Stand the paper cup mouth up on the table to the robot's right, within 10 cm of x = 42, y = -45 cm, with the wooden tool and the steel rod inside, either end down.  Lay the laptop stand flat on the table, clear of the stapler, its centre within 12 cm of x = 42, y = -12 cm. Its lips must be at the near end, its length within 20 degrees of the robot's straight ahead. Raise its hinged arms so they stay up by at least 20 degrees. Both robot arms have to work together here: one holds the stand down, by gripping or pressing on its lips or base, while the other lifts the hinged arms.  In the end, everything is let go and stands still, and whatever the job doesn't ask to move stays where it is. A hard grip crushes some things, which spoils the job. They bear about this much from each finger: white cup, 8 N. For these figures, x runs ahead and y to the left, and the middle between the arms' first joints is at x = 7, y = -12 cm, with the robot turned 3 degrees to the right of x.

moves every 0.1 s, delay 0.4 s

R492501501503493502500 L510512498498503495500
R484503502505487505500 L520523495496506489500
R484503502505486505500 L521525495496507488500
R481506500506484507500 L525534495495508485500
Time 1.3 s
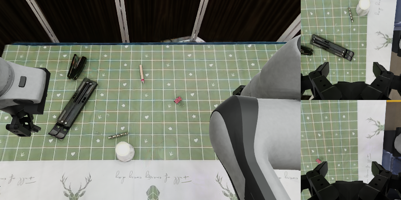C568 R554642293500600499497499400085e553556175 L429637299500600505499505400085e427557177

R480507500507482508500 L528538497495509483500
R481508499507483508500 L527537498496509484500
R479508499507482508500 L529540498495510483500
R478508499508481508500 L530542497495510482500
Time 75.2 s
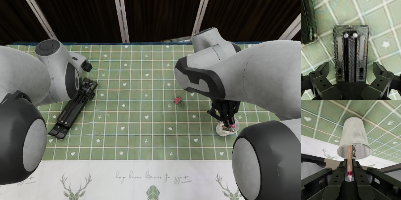C568 R569690308537569437586500551010e553565260 L427714345499600500591501458085e439568267

hold
hold
hold
hold
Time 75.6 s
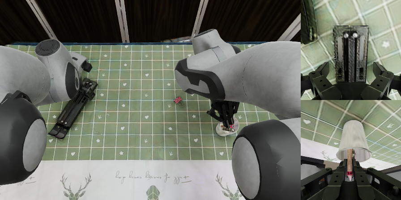C568 R569692308537569438586500551010e553565260 L427714345499600500591501458085e439568267

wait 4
R500498501500500500514 L500500500500500500460
R500499501500500500512 L500500500500500500460
R500499501500500500512 L499500500500500500460
L500500500500500500460
L500500500500500500460
L500501500500500500460
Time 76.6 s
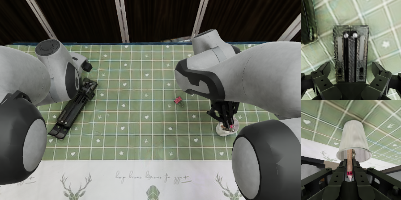C568 R569692308537569438586500551019e553565260 L427714345499600500591501457071e439568267

L500501500500500500460
L500501500500500500460
hold
hold
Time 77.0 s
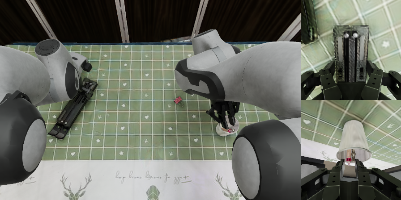C568 R569692308537569438586500551022e553565260 L427714345499600500591501458061e439568266

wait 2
L500487500
L500473500
R497487502 L503460499
R494475505 L507449499
R489471504500504500500 L522456494501495499490
R485472501499508500500 L536468489501492499490
R483478498499510501500 L540481485500491499490
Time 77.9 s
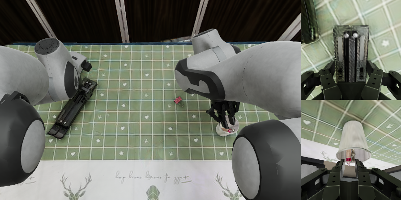C568 R569691309537570439586500551022e553565260 L426711346499600500590501457061e439566264

R480487494498513501500 L545492482499490499490
R477493492498516502500 L545496482499490500490
R475496491497518502500 L545498483500489500490
R480497493497515502500 L533497488500492500490
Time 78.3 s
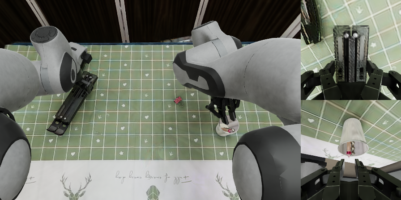C568 R567683310535570438588498547022e552564258 L436700345500600500592500462061e439561257

R480498494497515501500 L534496489501492500490
R479499494497517501500 L535495489501491500490
R475500493497519502500 L542495487501490500490
R480500494497515502500 L534495489501492499490
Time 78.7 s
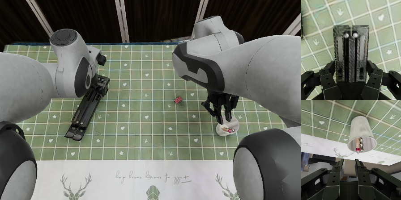C568 R561682309525570434594499534022e552563257 L448700341499600499595500470061e443560254

R480500494497515502478 L537496488501492499490
R479500494497516502478 L538496488501491499490
R475500493497518502482 L542496487501490499490
R481500495497515502492 L534496490501492499490
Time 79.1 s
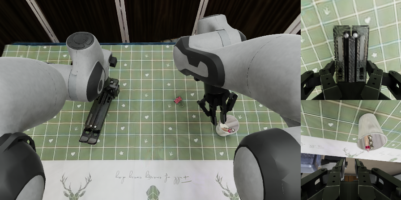C568 R556681307516570431598499522022e552563257 L458700339499600499597501477061e446560253

R480500494497515502500 L536497490501492500490
R478499493497517502500 L538499491501491500490
R475499491497519503500 L543500491501489500490
R471500489497523503499 L538514493501491499490
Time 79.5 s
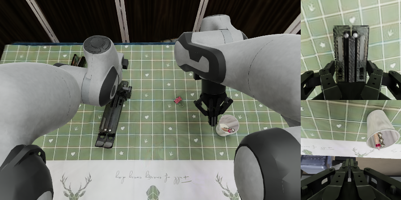C568 R550681306506570429600499507001e553563257 L470700335499600499599501485061e449560251

R468501487497525503499 L530529496501494500490
R476500488497520502499 L517529502501496500490
R474501489499521502499 L509534507502497499490
R471502489500524502499 L506534510502497499490
